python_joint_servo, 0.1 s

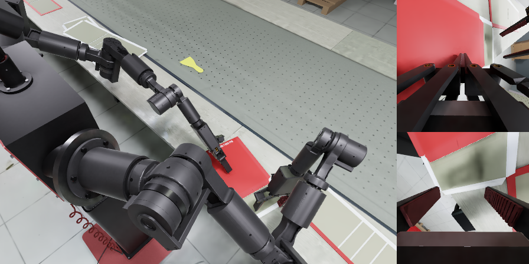R joints -99 54 137 -111 66 136 -44, 323 -529 38, -22 5 -97, 83 -51 -21, 86. L joints 10 113 -16 -47 -61 40 -79, 341 -331 35, 10 -66 -74, -31 -73 61, 0. Camera -74 -587 893, 42 43 -80, 71 -70 0
right.servo_j([-1.730, 0.945, 2.388, -1.930, 1.145, 2.373, -0.775])
right.gripper.move(0.086)
left.servo_j([0.173, 1.964, -0.275, -0.815, -1.060, 0.690, -1.373])
left.gripper.move(0.000)

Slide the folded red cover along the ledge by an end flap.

right.servo_j([-1.812, 0.930, 2.419, -1.930, 1.193, 2.356, -0.930])
